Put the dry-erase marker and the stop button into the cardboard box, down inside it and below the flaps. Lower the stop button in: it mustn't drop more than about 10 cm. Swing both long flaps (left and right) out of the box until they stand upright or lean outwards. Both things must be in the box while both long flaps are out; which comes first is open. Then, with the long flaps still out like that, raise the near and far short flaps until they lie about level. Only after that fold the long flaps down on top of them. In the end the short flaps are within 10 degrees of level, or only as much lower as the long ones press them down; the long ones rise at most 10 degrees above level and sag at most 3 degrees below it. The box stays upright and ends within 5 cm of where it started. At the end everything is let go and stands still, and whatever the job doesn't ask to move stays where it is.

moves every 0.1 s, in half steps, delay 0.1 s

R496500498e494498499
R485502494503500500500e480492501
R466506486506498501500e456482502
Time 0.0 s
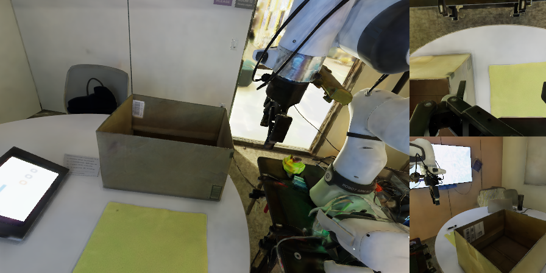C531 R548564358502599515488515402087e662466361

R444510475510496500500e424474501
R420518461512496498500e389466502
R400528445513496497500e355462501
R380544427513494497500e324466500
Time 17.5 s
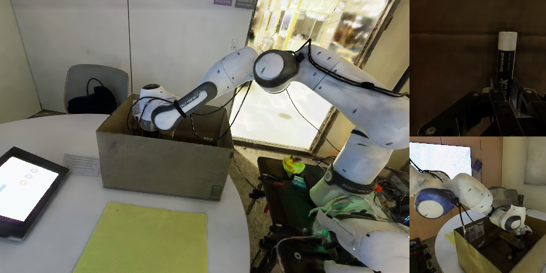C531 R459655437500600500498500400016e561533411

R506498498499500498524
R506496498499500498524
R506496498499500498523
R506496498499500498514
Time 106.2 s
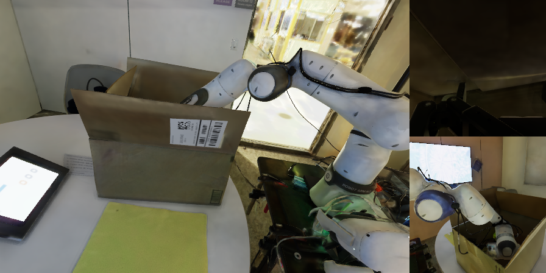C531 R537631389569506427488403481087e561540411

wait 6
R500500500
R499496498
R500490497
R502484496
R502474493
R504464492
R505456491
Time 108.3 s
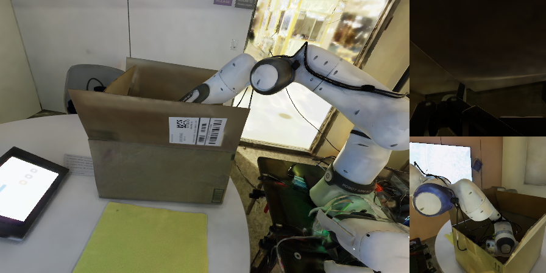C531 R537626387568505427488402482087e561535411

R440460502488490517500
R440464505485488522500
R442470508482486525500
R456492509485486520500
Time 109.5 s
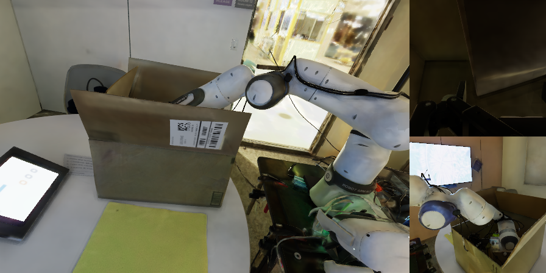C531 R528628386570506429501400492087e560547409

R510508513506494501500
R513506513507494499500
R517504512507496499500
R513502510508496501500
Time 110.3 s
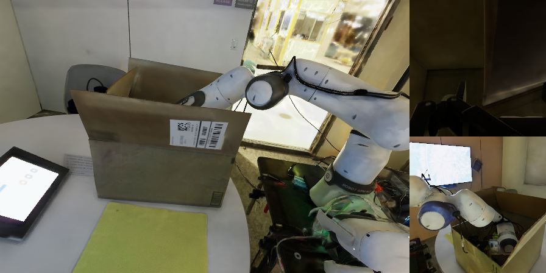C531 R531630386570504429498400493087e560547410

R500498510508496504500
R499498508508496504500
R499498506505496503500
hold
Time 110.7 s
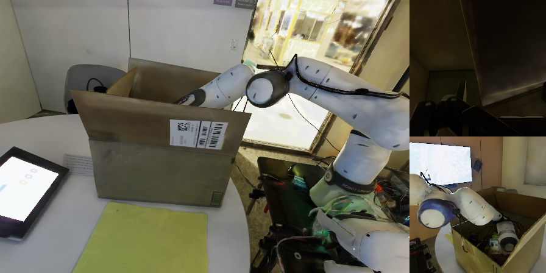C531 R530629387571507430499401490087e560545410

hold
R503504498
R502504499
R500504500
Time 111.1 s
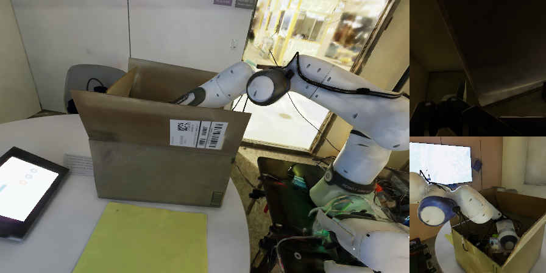C531 R531629387572508431499401488087e560544409

hold
hold
hold
hold
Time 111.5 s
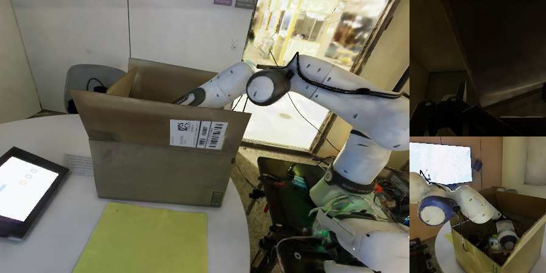C531 R531629387572508431500401488087e560544409

hold
R497498500
R497496500
R496488498
R498480497
R496468495498500501500
R495458494
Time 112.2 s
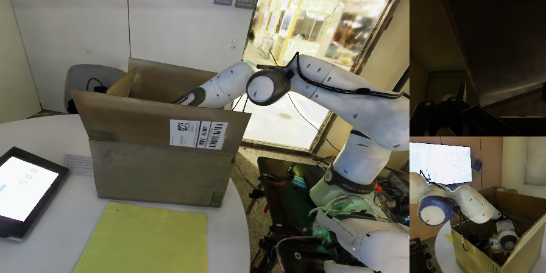C531 R531629387572508431500401489087e560543409

R491456492494498505500
R485456491492498506500
R478458489489500506500
R473458488488502504500
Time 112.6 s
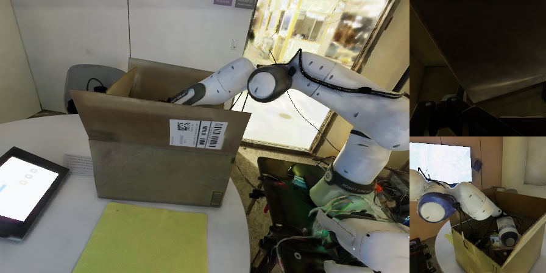C531 R529626388572511431504401489087e560541409

R464452490488506504500
R458446492487508503500
R455440492487508506500
R455434492486506508500
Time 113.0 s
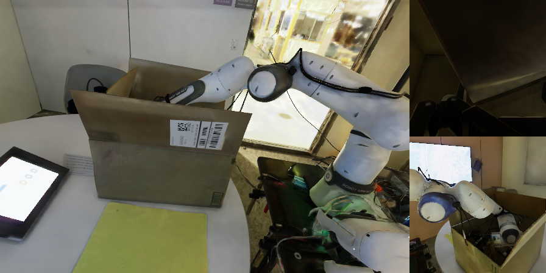C531 R524623387571514431510401491087e559540409

R458428492490498516500
R464422493493492521500
R467416493497490522500
R472414494502488522500
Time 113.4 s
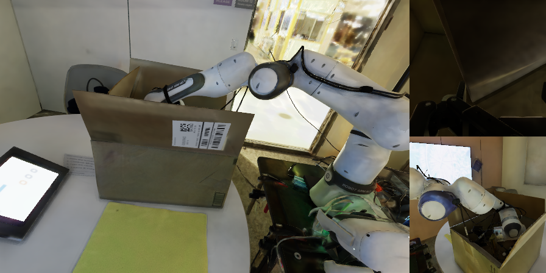C531 R518618387570519431520402493087e559538408

R479416493502494516500
R484418492503502510500
R490418490505508506500
R490414487505514503500
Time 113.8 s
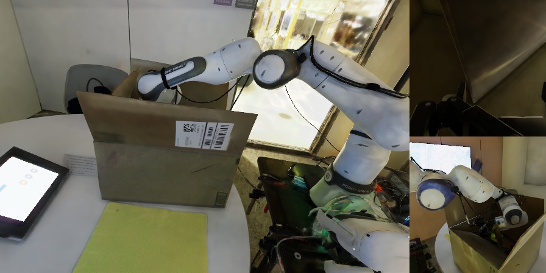C531 R512609387569529434530405491087e559529406

R491410482514518504500
R494404479524522504500
R495410478529522505500
R500414477531520503500
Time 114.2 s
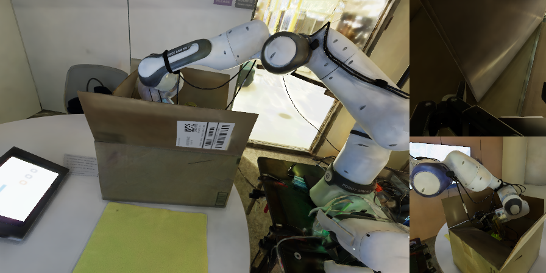C531 R507598386563540434537409480087e562515405

R507436479523518500500
R512460480515514496500
R516480482507512492500
R518492483501510492500
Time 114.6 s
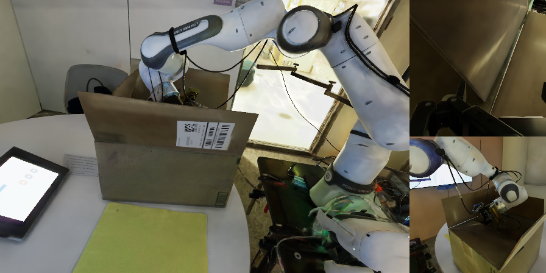C531 R506591386559549436539413470087e566504402

R516496485500510490500
R512494486498510491500
R504490489499508496500
R498488494499506498500
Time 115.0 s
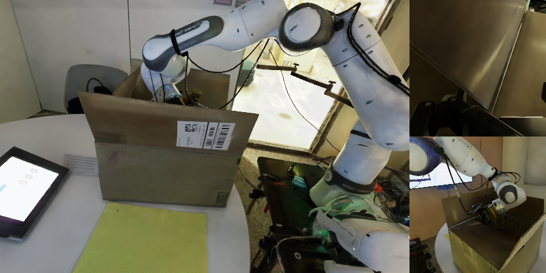C531 R508592384559547435536412469087e567503402

R498488497
R498492497
hold
hold
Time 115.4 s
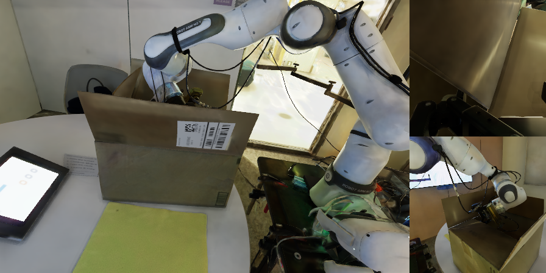C531 R508590384558547433535412468087e568501402

hold
R499504498
hold
R496502501
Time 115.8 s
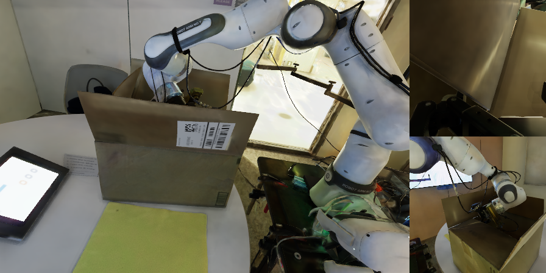C531 R509590384558546433534412468087e568501402

R496502501
R496502501
R496502501
R496502501
R496502501
R497502502
R492502503504500502500
R491504505507500505500
R482504507516500513500
R478504507523500520500
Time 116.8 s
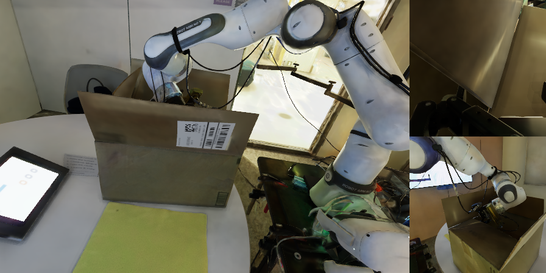C531 R507591384556549433536413467087e568500402

R476502512534498527500
R479500512544496529500
R481494515546496532500
R481488518547498534500
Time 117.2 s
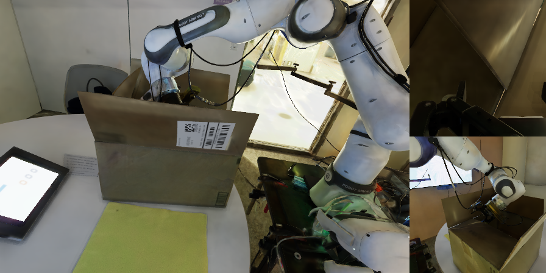C531 R499592385547564439546423456087e570495399

R472468530544502536487
R462450543540504540487
R452430556535506544476
R445418562531506545485
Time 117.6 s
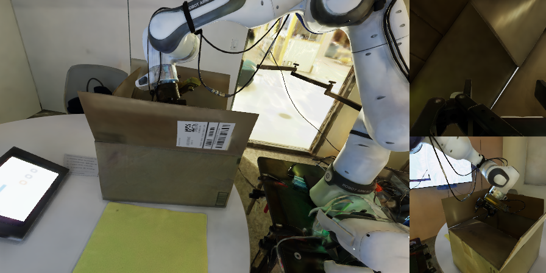C531 R488586388527584453560447440073e577484393

R440412566529506546473
R436412564527504547482
R435414562526504548476
R433416561526504548486
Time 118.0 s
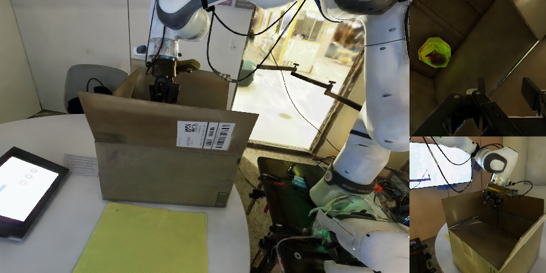C531 R476574396506593463565468431047e583478390

R432416559523504548474
R430416556523502548482
R428416555520502548473
R427416553520502548479
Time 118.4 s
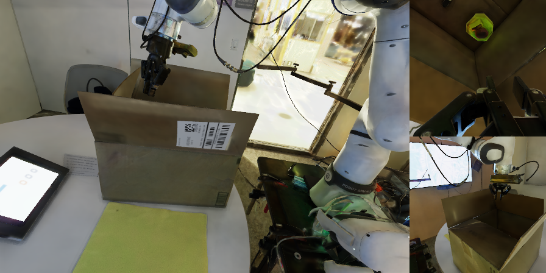C531 R462561405480594474566494426023e588474387

R428434542517502538482
R427452530514500527491
R429468521511498520494
R416488510507496512500
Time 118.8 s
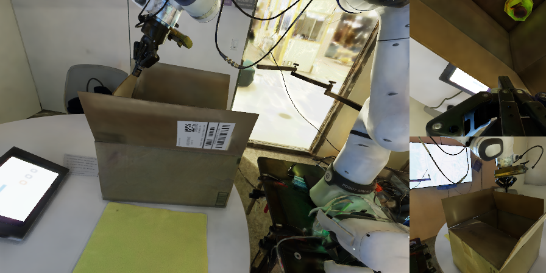C531 R451550411461590483563513423000e589473386

R403506506505494506500
R405520506504494502500
R421552510504496499500
R439578510506498498500
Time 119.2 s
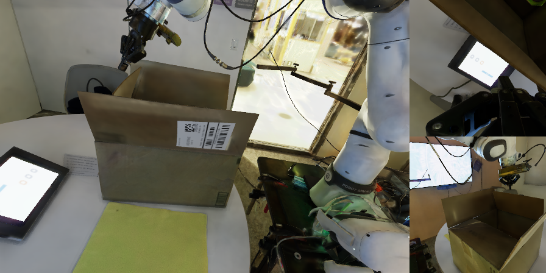C531 R439549410456588482563517424000e582478388

R476584512508498494500
R504580512508498491500
R541560513509498485500
R571544512512498480500
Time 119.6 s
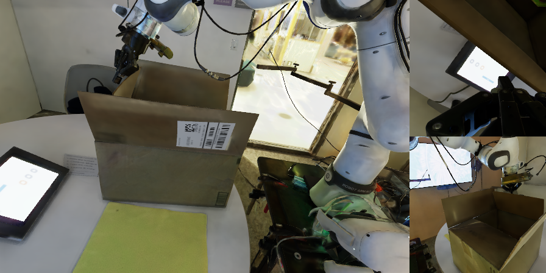C531 R436560411458589482563515424000e577483390

R584532510514498479500
R597538507513498472500
R608548504512498467500
R611558504513498464500
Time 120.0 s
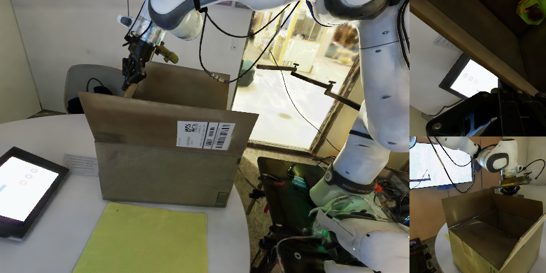C531 R445566412467593485565511425000e579481389

R591548505512498470500
R582556504512498470500
R577566503513498469500
R575572504512498467500
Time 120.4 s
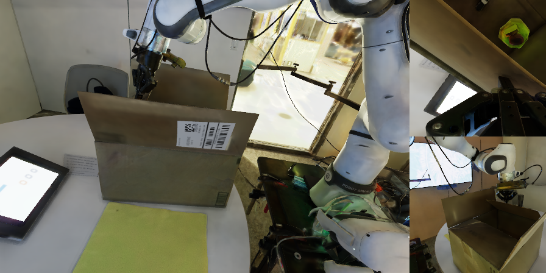C531 R455575412479597488566505425000e580480388

R562564504512498473500
R546560507510498477500
R536556507509498483500
R530552509508498484500
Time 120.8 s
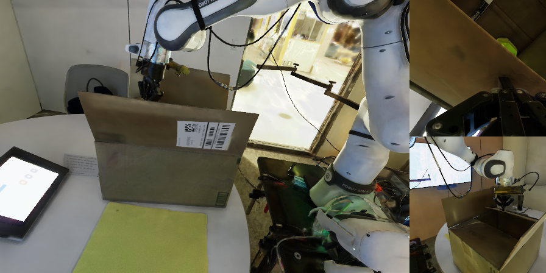C531 R461583412488599490567501426000e579481388

R527546509507498487500
R522540508507498489500
R519532508507498492500
R516528508508498494500
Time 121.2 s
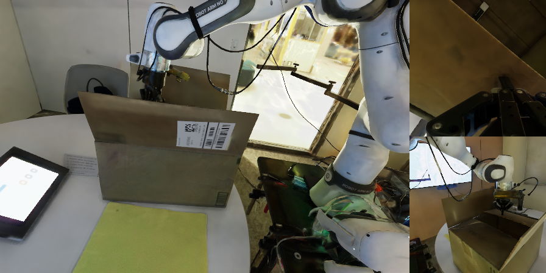C531 R463589412491599490567498426000e577482388

R515528509508498494500
R513528510508498497500
R512528508508498497500
R510522510508498497500
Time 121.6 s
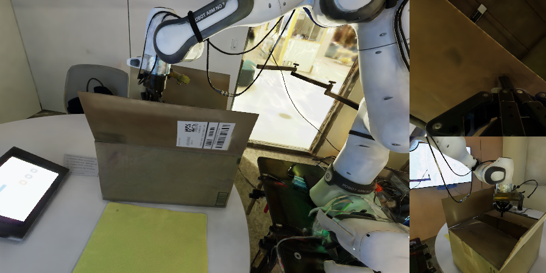C531 R464591412492599490567498426000e577483389

R509516508508498497500
R507512509508498497500
R507510509508498497500
R507510509508498497500
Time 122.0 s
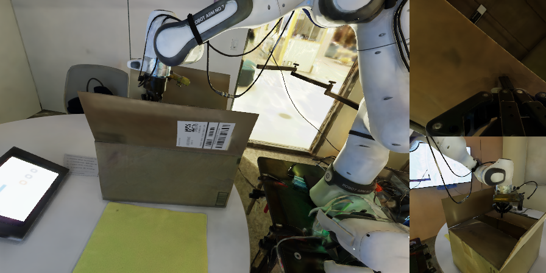C531 R464592412492599489567497426000e576483389

R507510509508498497500
R508508507506498498500
R505506503
R504504502
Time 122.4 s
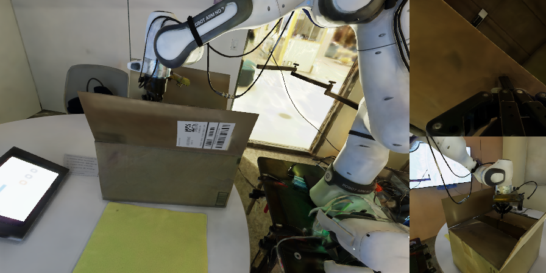C531 R465593413493599492568499426000e576483388

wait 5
R504488492
R507480487
R519454467502500499500
R531432449503500498500
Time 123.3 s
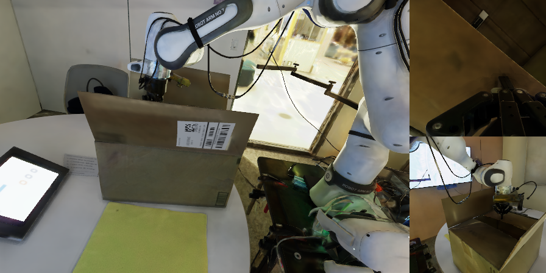C531 R465593412493600493567499426000e577482387

R548402426503500495500
R563382412505498493500
R575372405504498492500
R579370404504500492500
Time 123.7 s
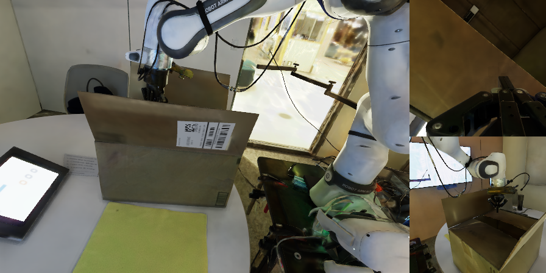C531 R468581403494600495568501426000e583476383

R583372405504500492500
R580376408505500491500
R579380409505500491500
R576382409505500491500
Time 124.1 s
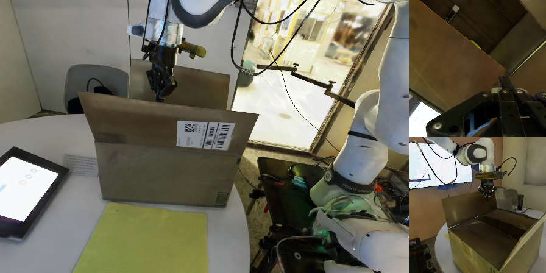C531 R476562389496600497568500426000e594468376

R568396402505500493500
R563408396503500495500
R549442395503498495500
R536470397
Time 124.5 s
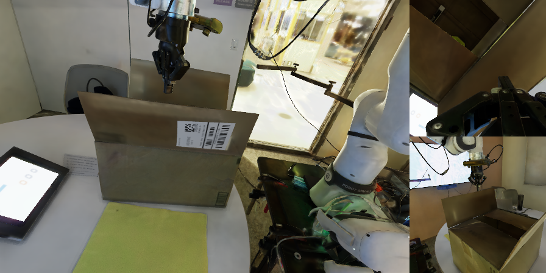C531 R484547374498600499567501426000e604464370

R526490410
R519524428
R516548443
R512566473
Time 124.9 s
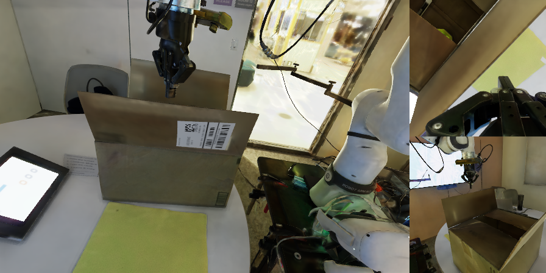C531 R488547359500600500568501426000e606463368

R502576496
R496560534
R494540563
R493514587
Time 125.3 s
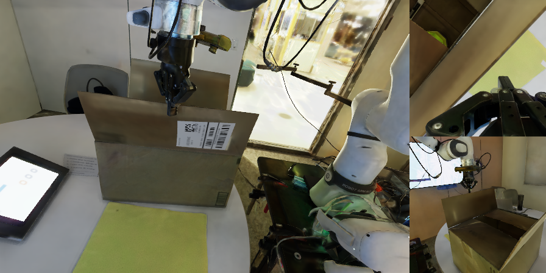C531 R489557361501600501567500426000e605463368

R492498599
R490492597
R490496597497494500500
R491500594497494500500
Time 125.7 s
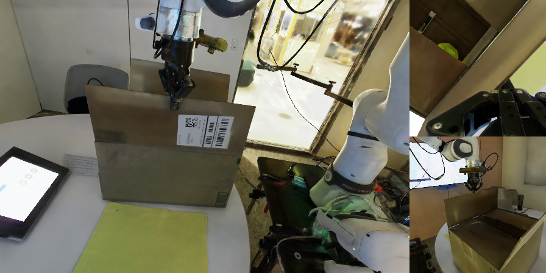C531 R488558375501600501565501424000e605463370

R488504594497492500500
R485504568496492501500
R484514567496492501500
R482524568496492501500
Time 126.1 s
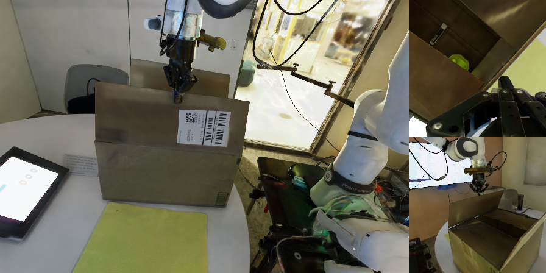C531 R489559388501600502565501424000e604464372

R480532577496492501500
R480528562497492500500
R482538561497492500500
R481546559497492500500
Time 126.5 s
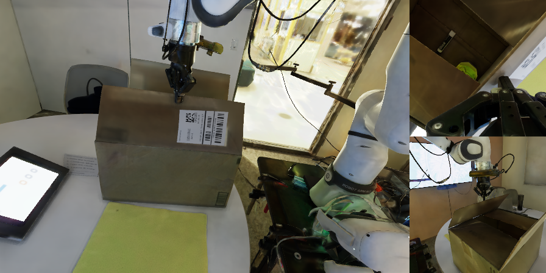C531 R489564399501600501565501424000e601465375

R480556565497492500500
R483546552497492500500
R483556549498492501500
R484564544498492501500
